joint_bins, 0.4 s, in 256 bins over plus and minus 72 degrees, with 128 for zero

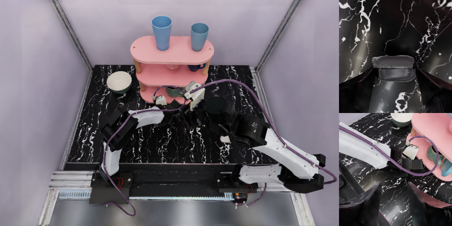R joints 64 66 87 -43 16 4, 176 -25 392, 63 69 -36, 75 -66 4, 43. L joints -46 114 72 -31 -32 -61, 331 63 22, 55 19 -81, 35 -94 2, 68. Camera -167 14 973, 50 1 -87, 1 -100 -1

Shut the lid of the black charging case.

128 128 128 128 128 128 128 128 128 128 127 128 128 255
